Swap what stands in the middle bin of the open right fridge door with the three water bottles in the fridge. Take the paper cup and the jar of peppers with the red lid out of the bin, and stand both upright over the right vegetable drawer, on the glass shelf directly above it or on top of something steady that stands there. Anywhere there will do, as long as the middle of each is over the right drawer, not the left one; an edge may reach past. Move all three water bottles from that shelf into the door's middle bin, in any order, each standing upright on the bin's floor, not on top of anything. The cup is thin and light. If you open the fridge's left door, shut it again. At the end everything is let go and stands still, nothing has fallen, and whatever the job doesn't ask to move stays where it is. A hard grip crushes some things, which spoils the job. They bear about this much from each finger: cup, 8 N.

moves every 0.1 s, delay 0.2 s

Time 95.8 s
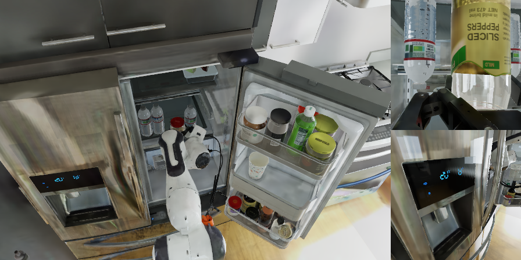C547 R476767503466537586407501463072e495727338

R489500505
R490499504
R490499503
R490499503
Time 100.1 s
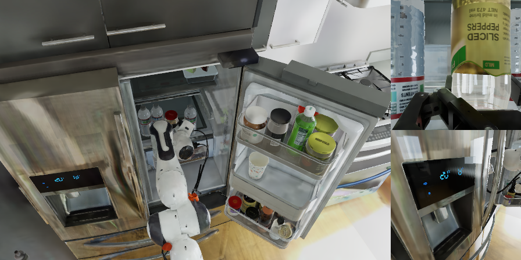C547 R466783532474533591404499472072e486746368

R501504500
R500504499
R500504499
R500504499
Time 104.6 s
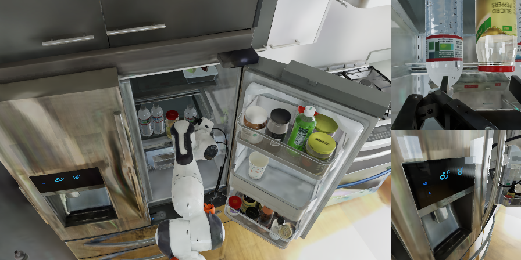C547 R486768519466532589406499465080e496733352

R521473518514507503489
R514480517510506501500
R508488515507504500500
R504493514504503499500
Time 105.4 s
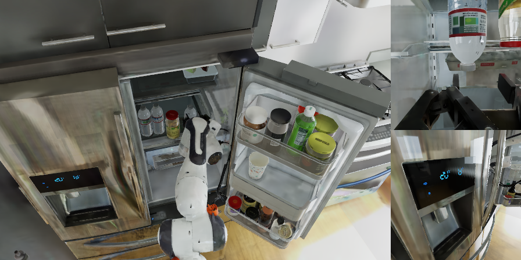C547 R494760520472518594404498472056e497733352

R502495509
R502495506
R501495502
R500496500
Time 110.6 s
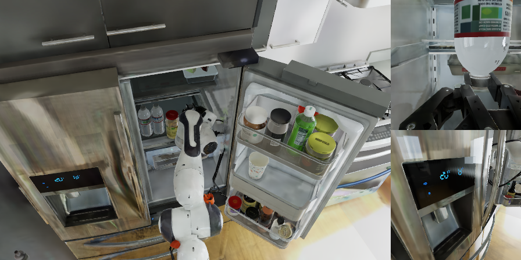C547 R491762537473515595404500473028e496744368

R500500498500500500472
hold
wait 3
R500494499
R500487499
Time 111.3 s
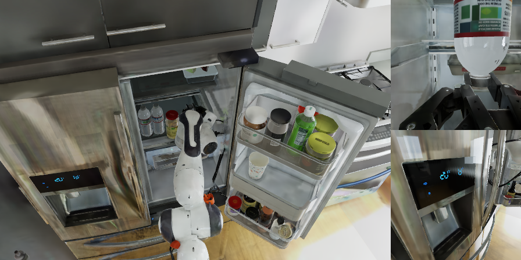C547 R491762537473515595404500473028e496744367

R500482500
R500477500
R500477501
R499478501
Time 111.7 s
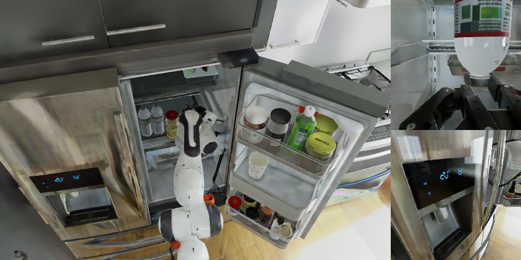C547 R491761536473516595404500473028e496744367

R499481501
R500484502
R500485502
R500485502
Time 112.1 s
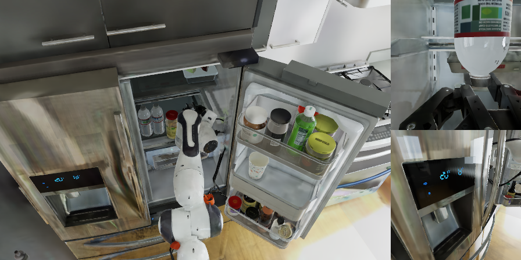C547 R491759536473516595404500472028e496743367

R500486502
R500488502
R500492503
R500497504
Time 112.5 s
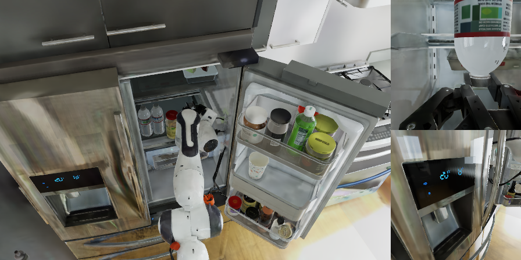C547 R491757536473516595404500472028e496743366

R500500504
R500502504
R501502503
R501502503
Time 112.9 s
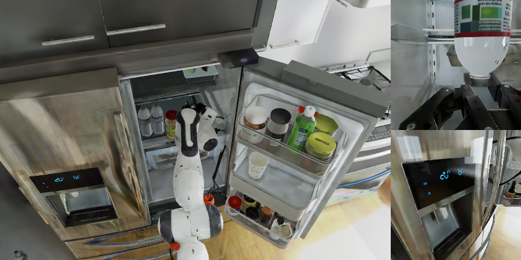C547 R491755536473515595404500473028e496743366

R500502503
R500501503
R500501502
hold
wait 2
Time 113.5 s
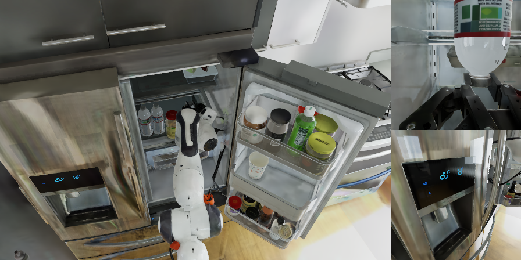C547 R491756537473516595404500473028e496743367

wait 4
R501497491
R501494483500498500490
R502488469
R502484456500496499490
R501482445500495498490
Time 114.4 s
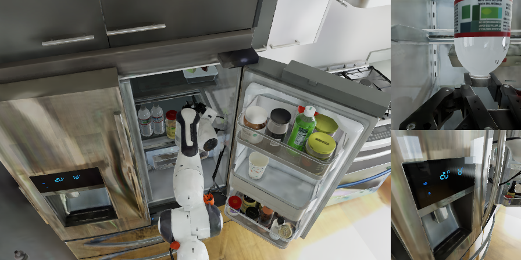C547 R491755536473515595404500473028e496743366

R499481439500493498490
R495483436500492498490
R492485435499491497490
R489487435499490497490
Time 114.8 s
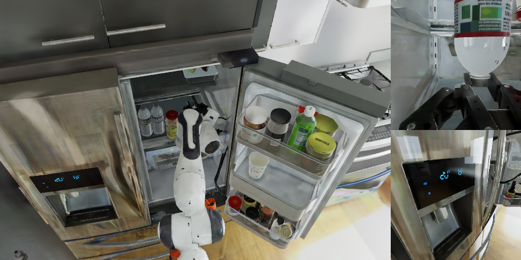C547 R493748527473514595404502473028e497737357

R486487435500490496490
R484488435500490495490
R484488436500490494490
R483488437500490493490
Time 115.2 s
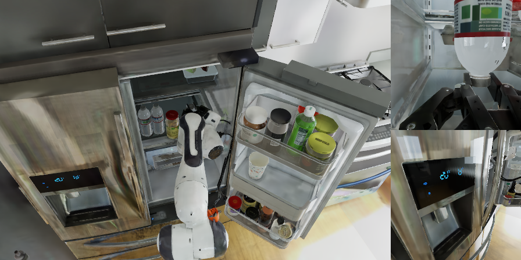C547 R493742516470513594405503469028e498730346

R483488438500490493490
R485489438500491493490
R486489438500492494490
R490490438499493494490
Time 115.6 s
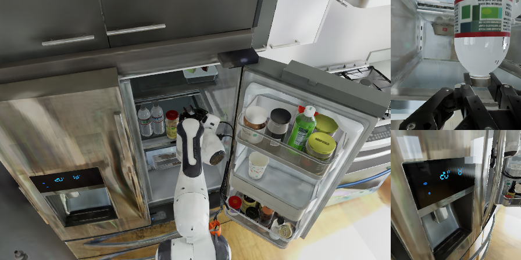C547 R489733501465513593407510464028e499726331

R492491437499493494490
R496492437499494494490
R498493438499495494490
R502495438499497493490
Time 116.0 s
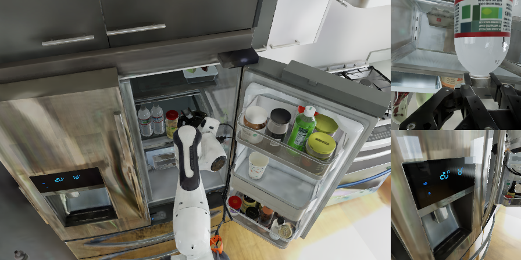C547 R488727490463513592409516462028e499724320

R503496439499498493490
R506498440499498493490
R508499441499499493490
R511500442498500492490
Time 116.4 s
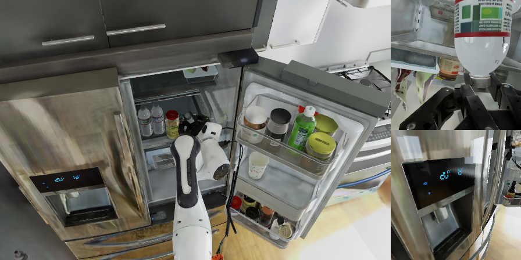C547 R490719475464513593410523462028e499724304

R513502443498501492490
R514503445498501492490
R515505446498502492490
R517506447498502492490
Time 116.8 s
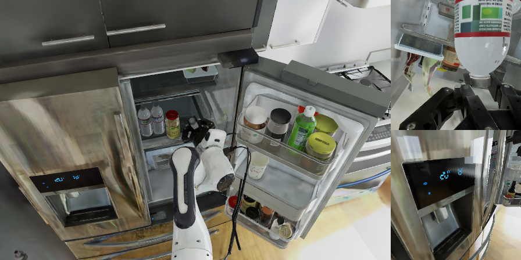C547 R496713461468512594411530465028e498727292

R518507448498503491490
R519509449498503491490
R520510450498503490490
R521513451498503490490
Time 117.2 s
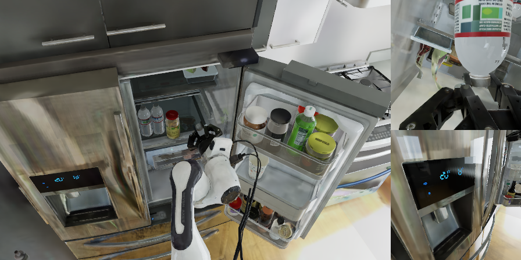C547 R502708449473512595412537470028e495731280

R523514452499504490490
R526516454499504490490
R528518455499504489490
R530521458498504487490
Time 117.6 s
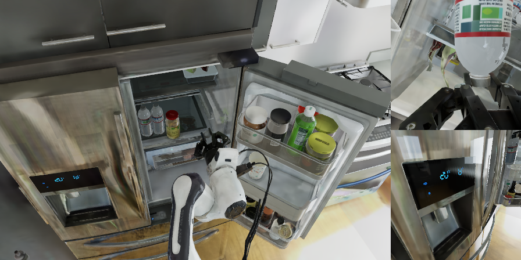C547 R509705438478511597414545476028e491736272

R531522460498504486490
R533525463499504486490
R534526466499504487490
R536529470498504488490
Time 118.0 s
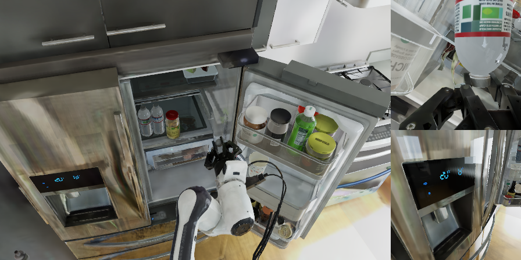C547 R519704427486510598417553483028e488741265

R537530474498504488490
R538532479498504489490
R538533483498504490490
R539534488498505492490
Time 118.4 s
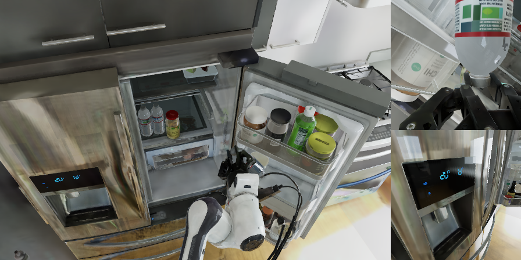C547 R532706418493509599421560490028e486745260

R539534491498506493490
R539535495498506494490
R539535498498505495490
R538535502498504498490
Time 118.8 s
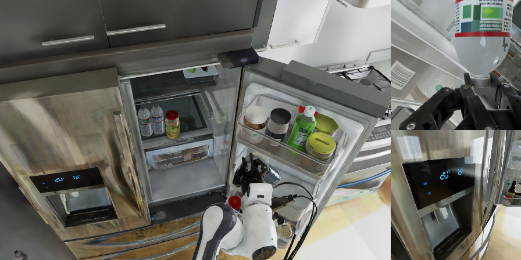C547 R546710414500508600424565495028e487746259

R537535505498504500490
R535535509497502504490
R533536512497502507490
R533534514497501512490
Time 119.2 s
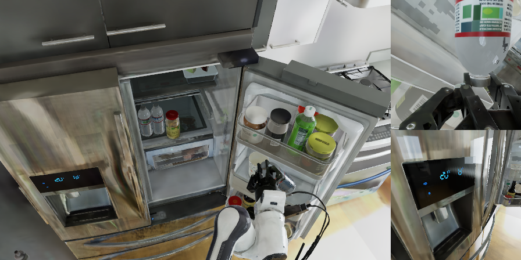C547 R560717412508508599424565501028e490745259

R534530515498500515490
R536523513499500519490
R537517512499500523490
R536512510500499526490
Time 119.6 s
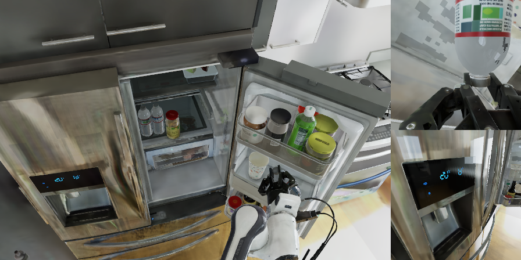C547 R574727413511511599416554504028e495742263

R536509509500499527490
R534506508500498526490
R529505508500498523490
R523504508501498520490
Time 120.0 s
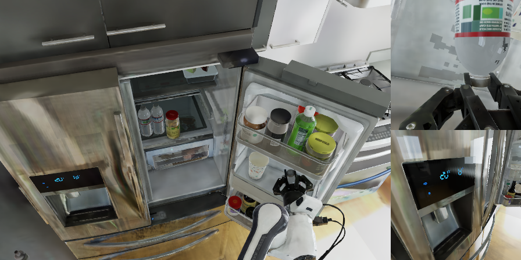C547 R589730413513513598405532508028e499737269

R511503509501497514490
R506504509501497512490
R503503508501496512490
R502503507501496512490
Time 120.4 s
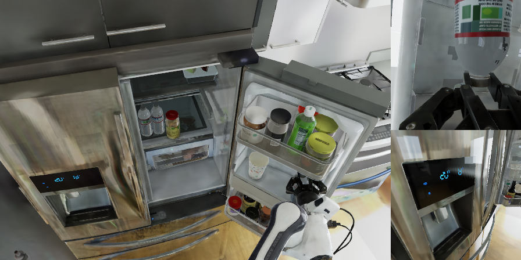C547 R599731413513515598402515511028e502734275

R501503507501496511490
R499503507501496509490
R496506508501495508490
R493509508501495507490
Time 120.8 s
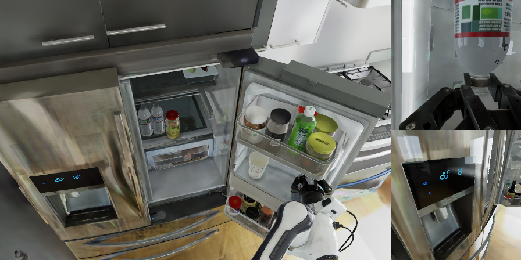C547 R603731412513515598401508512028e503732277

R492512508501495506490
R490510507501495505490
R488508507501494504490
R487506507501494504490
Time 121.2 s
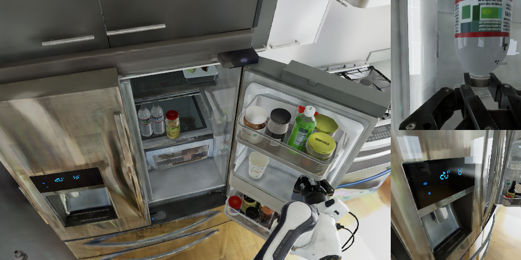C547 R605732413514516598401503513028e504732279

R486504507501494503490
R486504507501494503490
R486504507501494503490
R489503506501496503490
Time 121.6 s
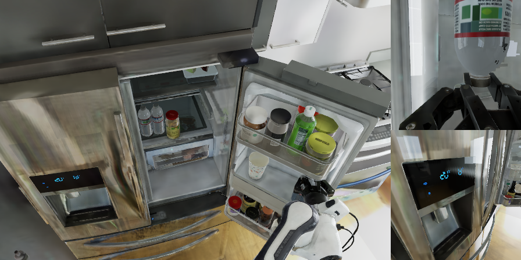C547 R605733413513516598401502513028e504732279

R493503503500497502490
R496502501
R498502500
hold
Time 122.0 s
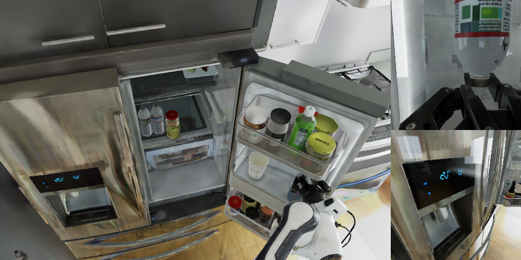C547 R602734414508515598400500508028e505732279

hold
hold
R500501499500501500527
R500500499500501500527
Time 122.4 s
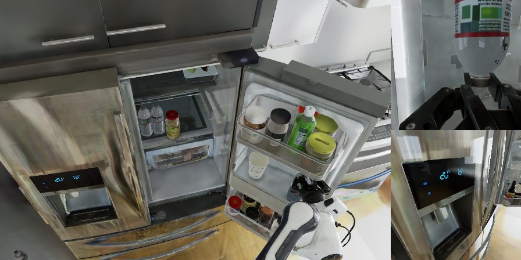C547 R602734415508515599400500508028e505732279

R500501499500501500527
R499503500500500500519
R498506501499500500508
R498507501
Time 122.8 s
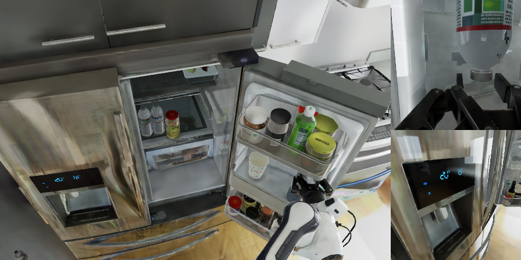C547 R602732414508515599400500508052e505732279

R499507501
R499507501
R499507500
R500505500
R501502499
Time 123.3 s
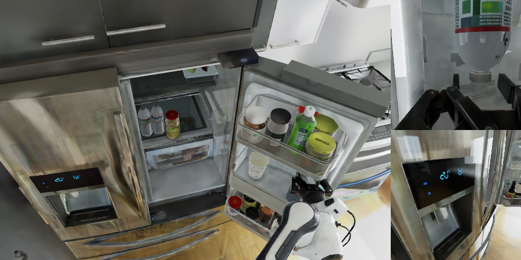C547 R602733414508515599400499508056e505732279

R501501499
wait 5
R500499491
R499497483
R493496472498500499500
R485494464495500500500
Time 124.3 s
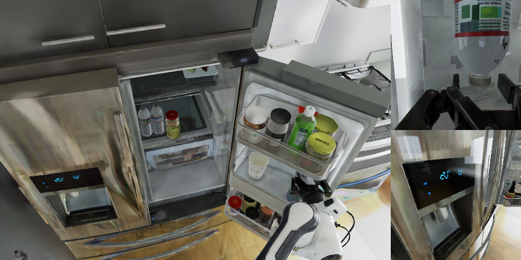C547 R602734414508515598400499508056e504732278

R474495467492499502500
R466497473490499503500
R459504487487500504500
R456511498485501505500
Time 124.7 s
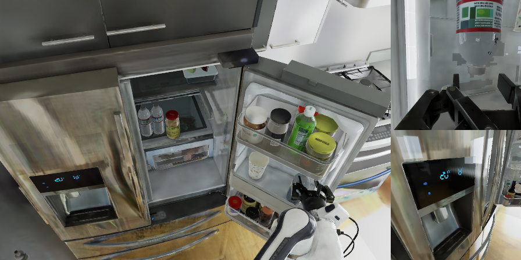C547 R600732406510520597401502510056e498733275

R456518509484503505500
R458521514484504505500
R462524517485504505500
R465524518486505505500
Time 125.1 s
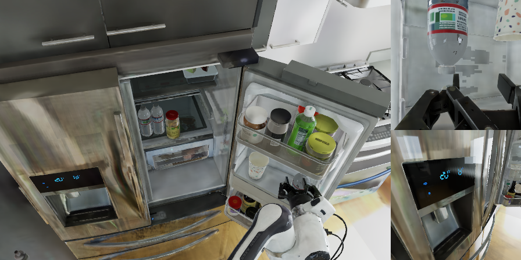C547 R588733406512533594401502512056e488734275

R469525518489506505533
R472526518490507504533
R475528519493508503529
R477528519494509502519
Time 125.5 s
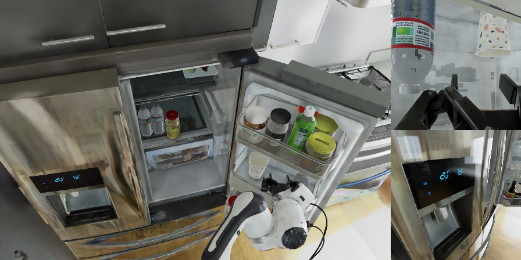C547 R576739413513546588401501515064e482734279

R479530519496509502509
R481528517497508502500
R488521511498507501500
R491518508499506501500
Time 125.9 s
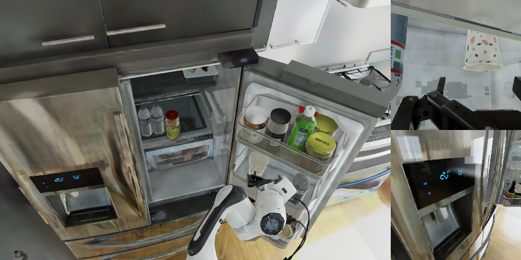C547 R568748421518551584402501520088e478733282

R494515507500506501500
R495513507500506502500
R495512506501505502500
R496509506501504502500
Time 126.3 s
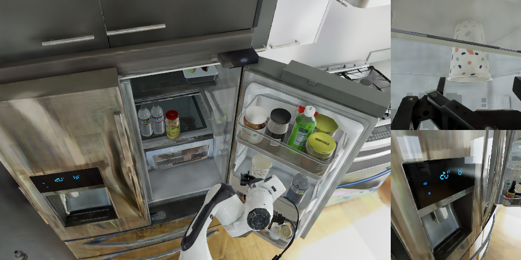C547 R564754425522552583403502524088e476733283

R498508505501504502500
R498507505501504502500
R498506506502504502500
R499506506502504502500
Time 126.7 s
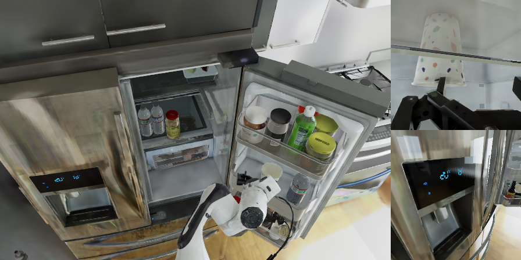C547 R562757427524552582404502527088e475734284

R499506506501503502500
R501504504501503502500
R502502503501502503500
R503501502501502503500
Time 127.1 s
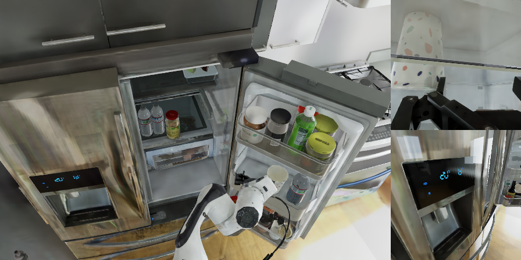C547 R561758428525552582404502528088e475734284

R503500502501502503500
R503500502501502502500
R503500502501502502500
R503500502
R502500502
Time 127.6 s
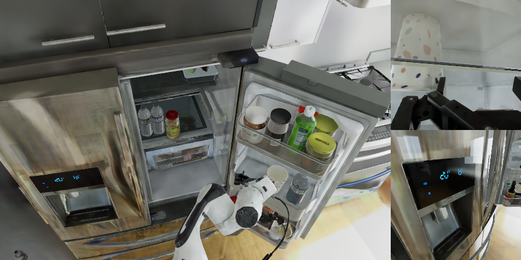C547 R561759428525552582404502529088e475733284

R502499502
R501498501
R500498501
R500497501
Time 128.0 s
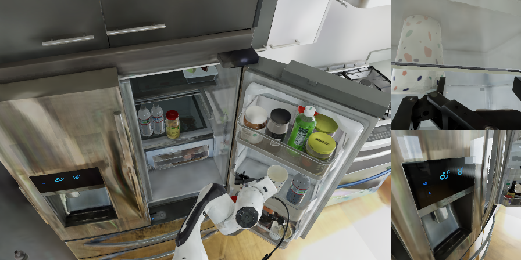C547 R561759429526552581405500530088e474733285

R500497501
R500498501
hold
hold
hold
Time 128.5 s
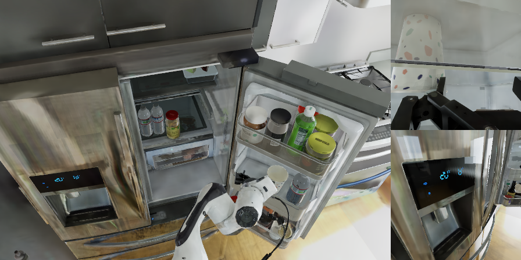C547 R561759429526552582405500530088e474733285

hold
R498496494
R496493488
R497488479499503501500
R496485471497506502500
R500486468494511502500
R504489468493515502500
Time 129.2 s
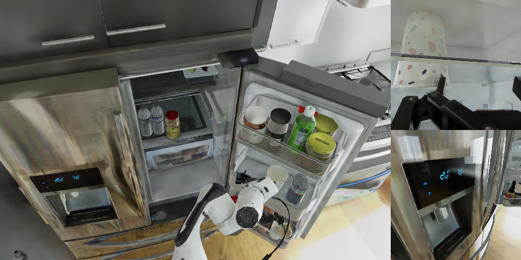C547 R562757428527551582405500532088e474734285

R509495472493519502500
R512501477494519502500
R510504482495515502500
R510505486496513502500
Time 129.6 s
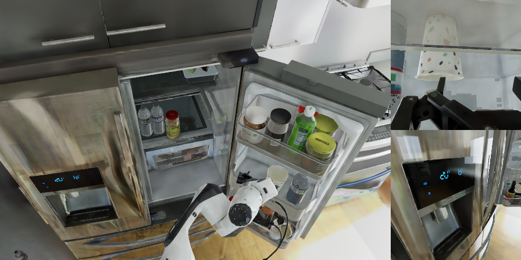C547 R564752421537554576410499544088e463737287

R509504487496512501500
R508503488497511501500
R507503489497511500500
R504502490497508500500
